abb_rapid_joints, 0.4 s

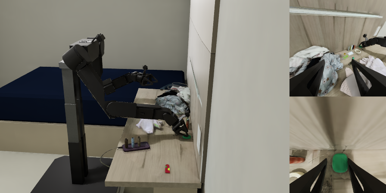R joints -39 11 28 -50 -28 -13 36, 652 -211 31, 72 0 -69, 0 -100 -1, 52. L joints -1 -8 19 110 26 -37 -36, 423 227 206, 90 -41 -14, -41 -91 0, 71. Camera 561 -1765 824, -10 93 -34, 99 10 0
T_ROB_R: MoveAbsJ [-38.6,11.3,28.1,-49.9,-27.8,-13.3,36.1], vmax, fine, tool0;
T_ROB_R: g_MoveTo 52.3;
T_ROB_L: MoveAbsJ [-1.3,-8.0,19.4,110.5,25.9,-37.4,-35.6], vmax, fine, tool0;
T_ROB_L: g_MoveTo 71.2;

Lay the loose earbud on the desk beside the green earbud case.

T_ROB_R: MoveAbsJ [-35.8,11.4,31.0,-70.9,-22.6,-25.4,55.0], vmax, fine, tool0;
T_ROB_R: g_MoveTo 52.7;
T_ROB_L: g_MoveTo 71.6;
